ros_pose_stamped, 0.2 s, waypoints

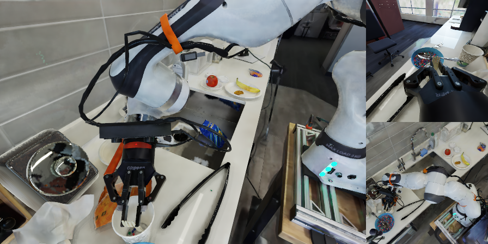R 424 530 301, -45 77 -45, 87 50 -2, 24. Camera 272 637 677, 35 -72 -60, -88 -48 6
pose: {position: {x: 0.4238, y: 0.5297, z: 0.3014}, orientation: {x: -0.432, y: -0.735, z: -0.256, w: 0.455}}
gripper: {position: 0.0244}

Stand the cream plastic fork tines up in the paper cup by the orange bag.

pose: {position: {x: 0.4245, y: 0.5297, z: 0.3012}, orientation: {x: -0.425, y: -0.740, z: -0.261, w: 0.451}}
gripper: {position: 0.0395}
